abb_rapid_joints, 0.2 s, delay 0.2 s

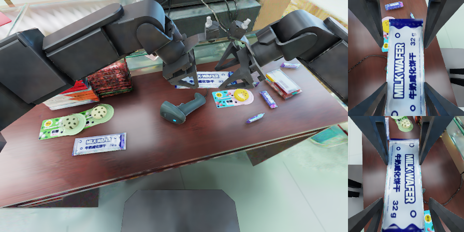R joints -48 39 47 -94 -75 50 66, 519 -99 178, 0 70 -71, 100 1 1, 67. L joints 62 -26 -67 98 72 -24 -68, 514 -24 182, 1 -57 -82, -100 -1 0, 52. Torso joints 100. Base. Camera 218 28 483, 51 0 -86, 0 -100 0
T_ROB_R: MoveAbsJ [-48.1,39.3,46.9,-94.0,-74.8,49.8,66.4], vmax, fine, tool0;
T_ROB_R: g_MoveTo 67.1;
T_ROB_L: MoveAbsJ [62.4,-26.0,-67.5,97.6,71.9,-24.5,-68.1], vmax, fine, tool0;
T_ROB_L: g_MoveTo 52.3;
Set_torso [100.0];
Set_base [0.0,0.0,0.0];

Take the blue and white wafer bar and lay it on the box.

T_ROB_R: MoveAbsJ [-47.6,38.9,47.3,-94.1,-74.7,49.2,65.7], vmax, fine, tool0;
T_ROB_R: g_MoveTo 54.6;
T_ROB_L: MoveAbsJ [62.3,-26.2,-67.6,97.6,71.9,-24.2,-68.0], vmax, fine, tool0;
T_ROB_L: g_MoveTo 48.8;
